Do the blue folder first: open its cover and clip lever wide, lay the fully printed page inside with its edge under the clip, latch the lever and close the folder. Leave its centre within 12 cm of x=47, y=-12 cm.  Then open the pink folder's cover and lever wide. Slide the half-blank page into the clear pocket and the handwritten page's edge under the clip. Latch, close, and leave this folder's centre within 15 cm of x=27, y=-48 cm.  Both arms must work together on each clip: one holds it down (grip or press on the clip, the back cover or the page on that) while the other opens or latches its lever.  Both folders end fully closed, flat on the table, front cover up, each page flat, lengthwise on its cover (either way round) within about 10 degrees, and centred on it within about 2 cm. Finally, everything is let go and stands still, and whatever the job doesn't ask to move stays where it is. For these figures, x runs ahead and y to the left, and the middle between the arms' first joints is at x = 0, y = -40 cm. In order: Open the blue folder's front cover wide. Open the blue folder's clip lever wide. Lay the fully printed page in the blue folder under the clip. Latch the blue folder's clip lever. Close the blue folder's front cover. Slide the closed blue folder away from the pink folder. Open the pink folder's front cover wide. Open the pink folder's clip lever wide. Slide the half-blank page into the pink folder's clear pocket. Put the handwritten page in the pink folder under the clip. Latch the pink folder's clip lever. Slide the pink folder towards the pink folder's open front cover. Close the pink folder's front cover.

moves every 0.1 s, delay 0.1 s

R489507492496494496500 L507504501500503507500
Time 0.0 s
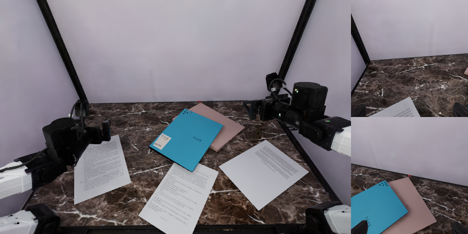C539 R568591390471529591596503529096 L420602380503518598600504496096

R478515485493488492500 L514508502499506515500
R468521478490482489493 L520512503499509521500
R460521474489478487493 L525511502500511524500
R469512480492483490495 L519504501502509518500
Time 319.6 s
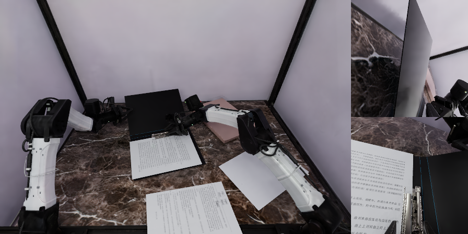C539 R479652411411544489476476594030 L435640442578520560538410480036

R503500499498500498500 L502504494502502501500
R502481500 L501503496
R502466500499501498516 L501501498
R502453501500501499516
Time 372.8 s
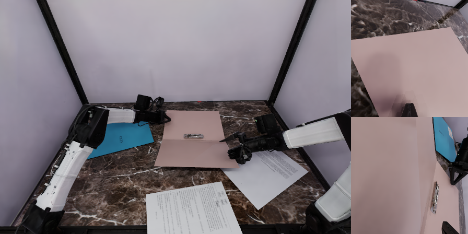C539 R541644374419552528475428564074 L486656442575553540566444450000

R511510513534514487505 L489542480486498509500
R514505514533513490500 L489542481486498509500
R518496513530511493500 L489542481486498509500
R522493510526510494500 L489542481486498509500
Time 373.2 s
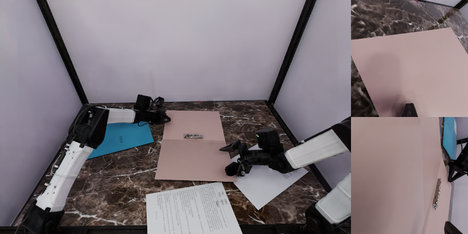C539 R542649369425550543471417547079 L486656442575553540566444450000

R528491505521510494500 L489542480486498509500
R531490500517510494500 L489542480486498509500
R529482506513510495500 L489542481486498509500
R524475512511508495500 L489542480486498509500
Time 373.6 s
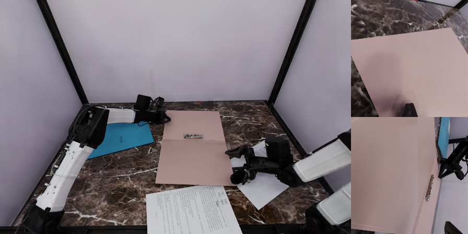C539 R547648365427544552471411535079 L486656442575553540566444450000

R517470521508507496500 L489542480486498509500
R514472524503506495500 L489542481486498509500
R507481537499505495500 L489542481486498509500
R503490546497505495500 L489542481486498509500
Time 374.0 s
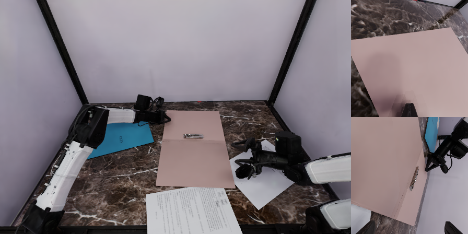C539 R550637369427538557473408527079 L486656442575553540566444450000

R503501543496505495500 L489542480486498509500
R502509544496505495500 L489542480486498509500
R502506547497505495500 L489542480486498509500
R501502550499505496500 L489542481486498509500
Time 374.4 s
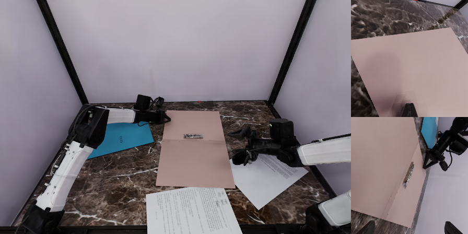C539 R548635379427541555472409530079 L486656442575553540566444450000

R501501554500505496500 L489542481486498509500
R502502552500505496500 L489542481486498509500
R502505549499505496500 L489542480486498509500
R504506538499505496500 L489542480486498509500
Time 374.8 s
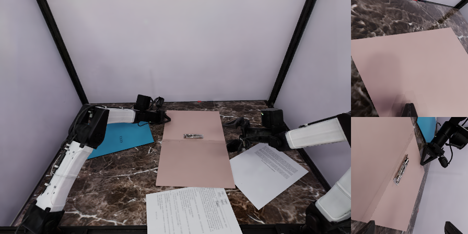C539 R546633392426541554472409531079 L486656442575553540566444450000

R505506533499505496500 L489542481486498509500
R505507529499505496500 L489542481486498509500
R505506531500505496500 L489542481486498508500
R506506530500505496500 L489542480486498509500
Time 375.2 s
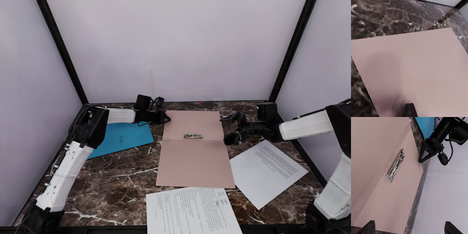C539 R545633399425541552472409532079 L486656442575553540566444450000

R507507526500505496500 L489542480486498509500
R507507524500506495500 L489542481486498509500
R507507523500506495500 L489542481486498509500
R507508523500506495500 L489542481486498509500
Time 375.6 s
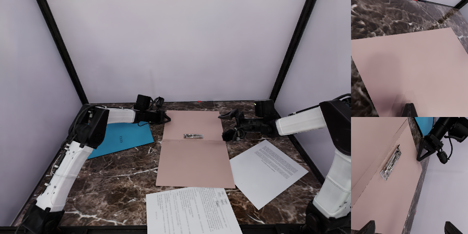C539 R544633404425541552472409532079 L486656442575553540566444450000

R507508523500506495500 L489542481486498509500
R507508521500506495500 L489542481486498509500
R508508518500506496500 L489542480486498509500
R509508516500506496500 L489542480486498509500
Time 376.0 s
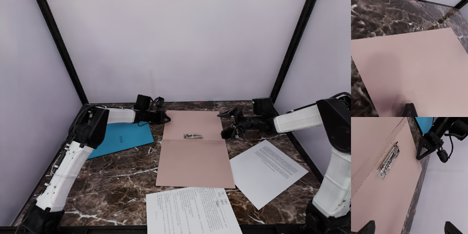C539 R544633406425542551472410532079 L486656442575553540566444450000

R509508514500506496500 L489542481486498509500
R509508515500506496500 L489542481486498509500
R509507515500506495500 L489542481486498509500
R508507514500506495500 L489542481486498509500
